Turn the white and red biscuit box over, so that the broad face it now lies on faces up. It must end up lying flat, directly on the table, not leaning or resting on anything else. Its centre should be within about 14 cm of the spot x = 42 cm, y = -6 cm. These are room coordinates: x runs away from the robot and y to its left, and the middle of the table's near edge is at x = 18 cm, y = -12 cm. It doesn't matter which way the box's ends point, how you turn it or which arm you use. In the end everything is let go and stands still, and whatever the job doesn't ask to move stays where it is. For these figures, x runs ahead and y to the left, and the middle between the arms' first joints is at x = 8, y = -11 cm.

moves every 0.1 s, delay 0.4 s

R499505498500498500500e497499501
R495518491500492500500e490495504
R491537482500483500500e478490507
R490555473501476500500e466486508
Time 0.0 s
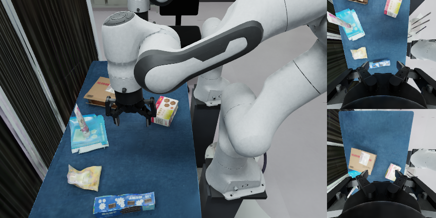C544 R475640490498600499600502503085e596558494 L478643371500600500600500497085e596558369

R495565469501471500500e459485507
R503571466501467500500e455487504
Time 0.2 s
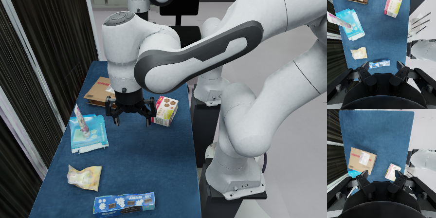C544 R475641490498600499600502506085e595558494 L478643371500600500600500497085e596558369

R512573465500465500500e452488500
R521571468500465500500e451491495
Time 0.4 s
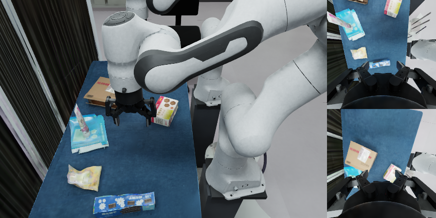C544 R474650485499600499598502521085e590556496 L478643371500600500600500497085e596558369

R528564472500467500500e454494492
R531554478500469500500e459497489
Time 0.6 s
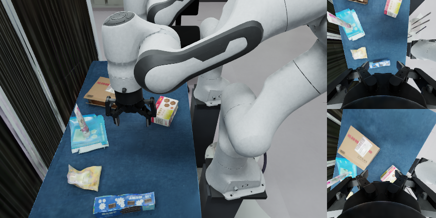C544 R474664478499600500590501543085e582553497 L478643371500600500600500497085e596558369

R530544484500474500500e465499488
R524531491500481500500e474501489
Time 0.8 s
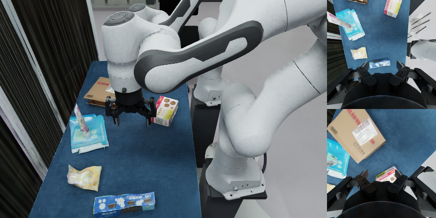C544 R477679471500600500576500565085e572551496 L478643371500600500600500497085e596558369

R514517496500489500500e485501494
R504506499500496500500e494500498
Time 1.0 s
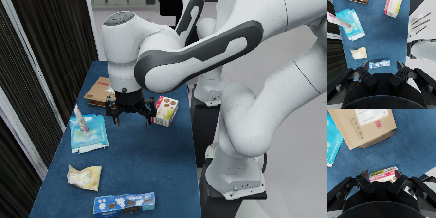C544 R484692465500600500557500582085e563550495 L478643371500600500600500497085e596558369

hold
hold
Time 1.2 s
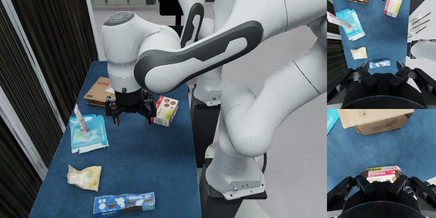C544 R490700463500600500542499591085e557550492 L478643371500600500600500497085e596558369

hold
hold
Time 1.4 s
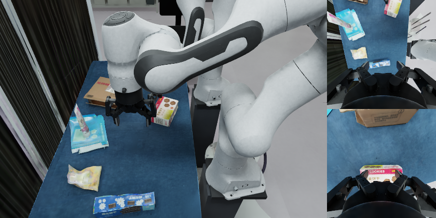C544 R492703462500600500536500593085e554550491 L478643371500600500600500497085e596558369

R498502500
R497504501
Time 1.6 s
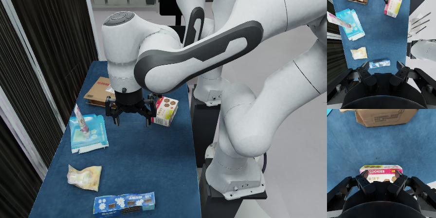C544 R492703462500600500536500593085e554550491 L478643371500600500600500497085e596558369

R496506501
R495507501499499500500
R495506501
R496505501
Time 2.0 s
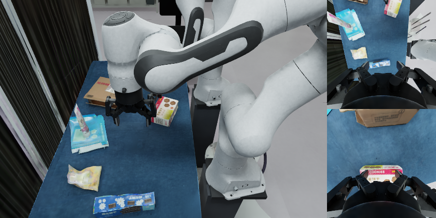C544 R492703462500600500536499593085e553550491 L478643371500600500600500497085e596558369

R498505500
R499505500
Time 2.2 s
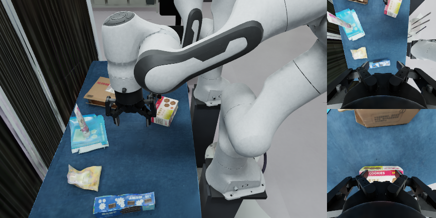C544 R491705462500600500536500593085e551550490 L478643371500600500600500497085e596558369

R500506500
R500500500
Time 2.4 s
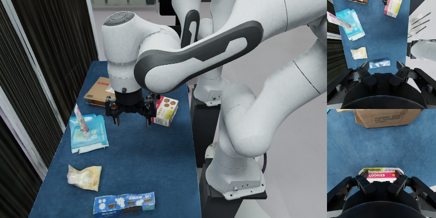C544 R490706463500600500535500594085e548551489 L478643371500600500600500497085e596558369

R500500500
R501499500
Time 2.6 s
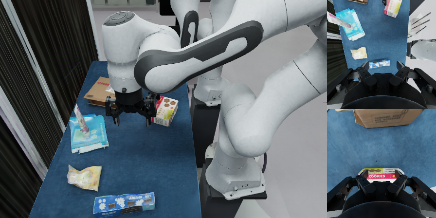C544 R490707463500600500535500594085e547551488 L478643371500600500600500497085e596558369

hold
hold
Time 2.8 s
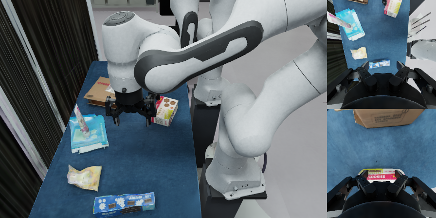C544 R490707463500600500535500594085e546551488 L478643371500600500600500497085e596558369

R501501500
R502503500
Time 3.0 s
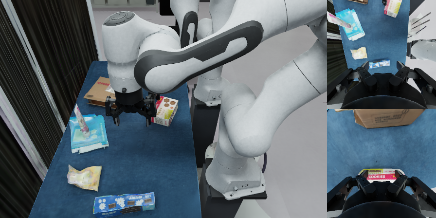C544 R489707463500600500535500594085e546551488 L478643371500600500600500497085e596558369

R497503502500501498500
R493503503499501496500
R489504504498500494500
R488505505497500493500
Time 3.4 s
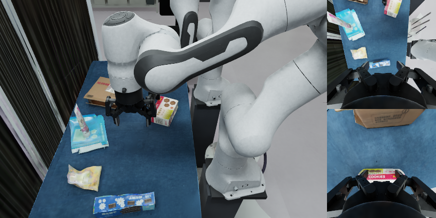C544 R490707463500600500535500594085e546551488 L478643371500600500600500497085e596558369

R490507504497500492500
R492508503497500492500
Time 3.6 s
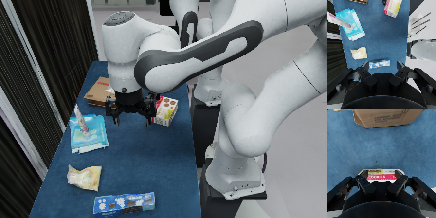C544 R489707463501600499536500593085e545551488 L478643371500600500600500497085e596558369

R495509502498500491500
R493508502497500493500
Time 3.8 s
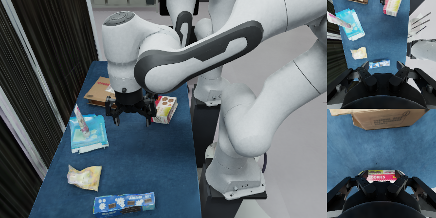C544 R487708464506600498536500593085e543552487 L478643371500600500600500497085e596558369

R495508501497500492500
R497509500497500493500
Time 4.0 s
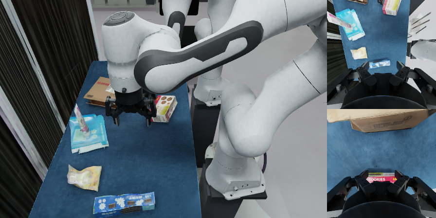C544 R485709465511599496536500593085e540552486 L478643371500600500600500497085e596558369

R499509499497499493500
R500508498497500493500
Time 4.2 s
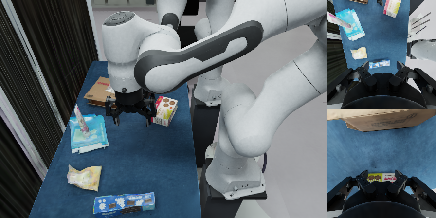C544 R484711465517598494536499593085e535554484 L478643371500600500600500497085e596558369

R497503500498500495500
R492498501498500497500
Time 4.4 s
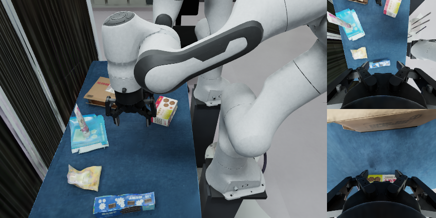C544 R483713466522597492536499593085e532555483 L478643371500600500600500497085e596558369

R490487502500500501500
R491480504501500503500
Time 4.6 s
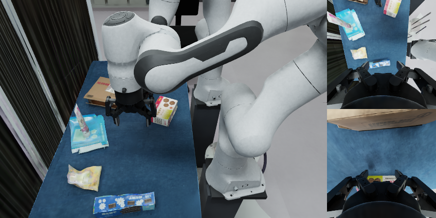C544 R483714466527596490536499593085e528556482 L478643371500600500600500497085e596558369

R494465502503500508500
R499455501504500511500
